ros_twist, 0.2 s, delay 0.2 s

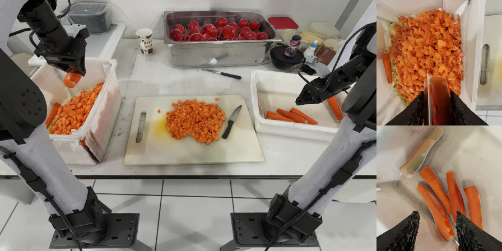R 360 -389 126, 24 31 -92, 52 -84 -15, 44. L 365 306 232, 19 4 -98, -6 -100 -6, 29. Camera -82 -2 562, 61 -1 -79, -1 -100 1

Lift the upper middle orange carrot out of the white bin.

right_twist: {linear: {x: 0.013, y: -0.133, z: -0.049}, angular: {x: -0.26, y: -0.12, z: 0.33}}
right_gripper: {position: 0.043}
left_twist: {linear: {x: 0.004, y: 0.137, z: -0.015}, angular: {x: 0.16, y: -0.04, z: 0.06}}
left_gripper: {position: 0.000}
